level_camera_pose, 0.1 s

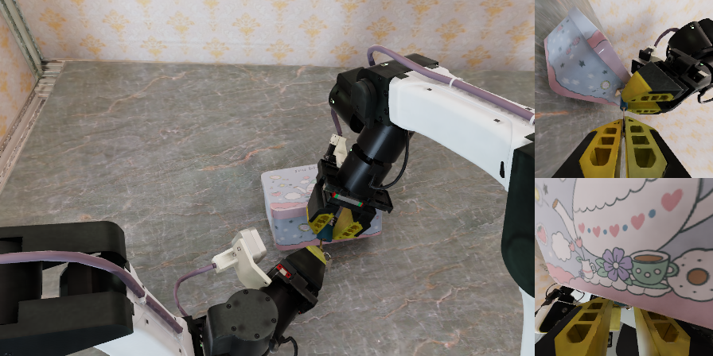R 76 588 370, -39 88 -28, 92 37 -11, 23. L 54 594 331, 56 12 82, 36 -92 -11, 1. Camera 697, -1 78 62, 100 2 0
R519647343461588472592537489023 L513649333556512582536408489001

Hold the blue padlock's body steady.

R519647343461588472592537489000 L514649332557513581538409487000
